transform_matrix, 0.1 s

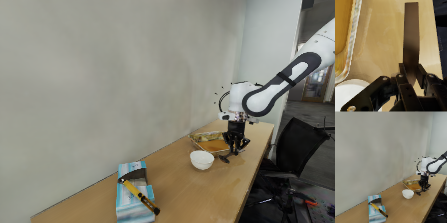R 463 -59 112, -3 -1 -100, -92 39 2, 24. Camera 380 676 475, 54 -81 -23, -83 -56 1
matrix: -0.389 -0.921 -0.031 0.463 -0.921 0.389 -0.010 -0.059 0.022 0.025 -0.999 0.112; gripper: 0.024

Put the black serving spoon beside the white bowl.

matrix: -0.378 -0.926 -0.002 0.469 -0.926 0.378 -0.002 -0.056 0.003 0.001 -1.000 0.062; gripper: 0.000
